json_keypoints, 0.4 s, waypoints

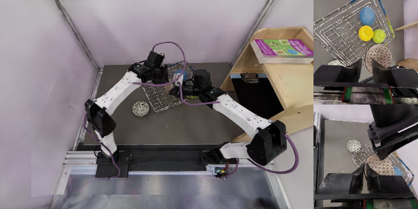R 312 -32 243, 30 88 -36, 95 -23 23, 8. L 383 -4 249, 57 -40 -72, -22 -91 34, 31. Camera -111 19 854, 49 3 -87, 0 -100 -4
{"right": {"points": [275.9, -138.3, 286.2, 298.9, -29.0, 240.2, 325.5, -35.4, 246.7]}, "left": {"points": [314.6, 44.0, 334.9, 377.0, -27.8, 257.4, 388.4, 18.9, 240.2]}}

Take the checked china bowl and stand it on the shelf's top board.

{"right": {"points": [262.2, -161.9, 313.6, 298.4, -55.6, 270.2, 316.7, -61.5, 275.5]}, "left": {"points": [318.3, 64.0, 369.4, 379.0, -8.4, 291.1, 391.5, 38.6, 274.3]}}
